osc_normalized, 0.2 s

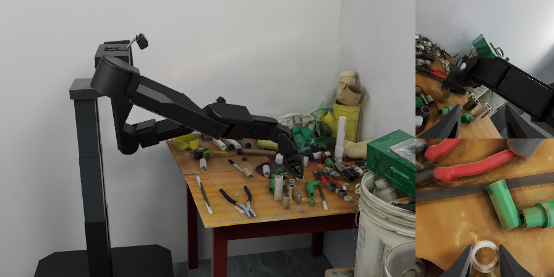R 670 -135 34, 41 -16 -90, -37 -93 0, 26. L 449 61 200, 76 -63 14, -52 -48 70, 43. Camera 84 -1758 797, 13 93 -34, 99 -14 0

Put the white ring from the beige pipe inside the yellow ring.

[0.000, 0.000, 0.000, 0.000, 0.000, 0.000, 0.53, 0.006, -0.014, -0.007, 0.004, -0.002, 0.003, 0.12]
